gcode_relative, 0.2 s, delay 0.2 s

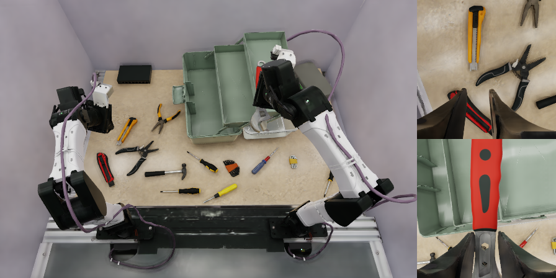R 334 -158 346, 80 4 -60, -7 -99 -16, 26. L 337 377 184, 61 -17 -77, -27 -96 0, 28. Camera -161 15 972, 48 -1 -88, -1 -100 0

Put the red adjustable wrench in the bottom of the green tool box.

T1 G91 G1 X6.8 Y18.3 Z-7.3 A-0.8 B0.2 C0.7 S0.0
T2 G91 G1 X0.0 Y0.0 Z0.0 A0.0 B0.0 C0.0 S28.1
